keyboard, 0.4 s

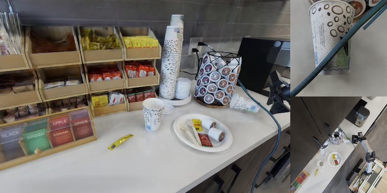R 631 365 588, -43 80 41, 46 -20 87, 74. Camera 405, 1 47 88, 100 -2 0

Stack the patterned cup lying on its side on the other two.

> a14 f2 w5 q2 x1
